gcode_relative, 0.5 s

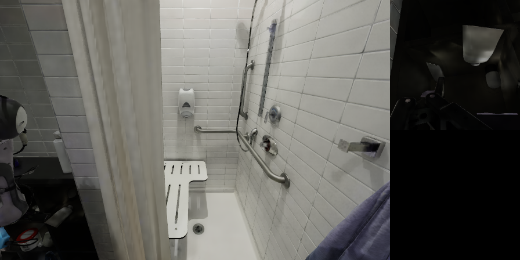R 461 470 293, 65 6 -75, 1 100 9, 88. Camera 14 -365 948, 93 16 -34, 17 -99 1

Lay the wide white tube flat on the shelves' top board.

G91 G1 X4.6 Y0.9 Z-20.2 A1.9 B0.1 C2.6 S88.0
